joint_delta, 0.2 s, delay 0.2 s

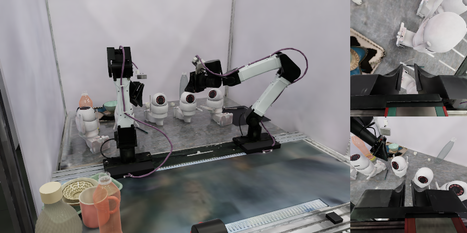R joints 64 59 36 11 39 5, 235 -52 237, 90 41 -16, 43 -90 5, 16. L joints -7 102 79 -42 36 40, 383 176 133, 27 -63 -73, -84 -52 13, 33. Camera -951 423 584, 88 -30 -37, -32 -95 0

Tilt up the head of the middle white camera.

R594841690701829509499 L533636563616700654501
